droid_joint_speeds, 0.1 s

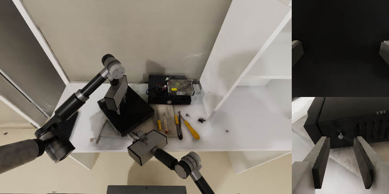R joints 91 -91 -124 -101 18 39 -7, 433 73 43, 62 66 -42, 64 -74 -20, 22. L joints -126 -97 138 -90 -25 117 -132, 573 136 76, 0 -2 -100, 97 -25 0, 71. Torso joints 492. Base. Camera 146 -1 684, 63 1 -78, 1 -100 0

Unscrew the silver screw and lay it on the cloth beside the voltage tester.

[-0.01, -0.01, 0.00, 0.04, 0.00, -0.06, 0.01, 0.74, -0.04, 0.10, 0.16, 0.02, -0.22, -0.14, -0.13, 0.12, 0.000, 0.000, 0.000, 0.00]
